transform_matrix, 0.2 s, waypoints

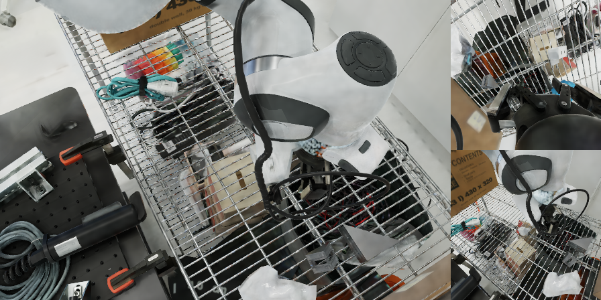R 662 -89 64, -2 3 -100, 36 93 2, 76. Camera 425 -248 703, 18 37 -91, 90 -44 0
matrix: -0.932 0.362 -0.018 0.662 0.361 0.932 0.031 -0.089 0.028 0.023 -0.999 0.064; gripper: 0.076

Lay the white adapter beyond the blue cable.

matrix: -0.962 0.272 -0.002 0.639 0.272 0.962 0.002 -0.055 0.003 0.001 -1.000 0.071
